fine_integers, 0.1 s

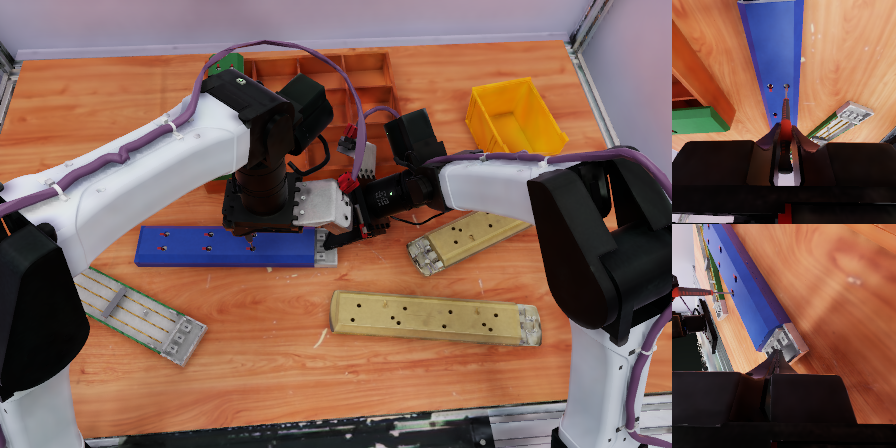R 332 -9 23, -3 84 -55, 46 -47 -75, 0. L 313 111 103, 2 3 -100, -100 4 -2, 13. Camera 7 -1 697, 46 -2 -89, -1 -100 2
33194,-900,2275,-20939,-5273,-2478,0,31302,11121,10296,-21466,22445,91,1308

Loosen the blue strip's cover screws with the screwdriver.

32691,-2038,-441,-21810,-5105,-2124,0,31390,11041,10197,-27103,15605,40,0
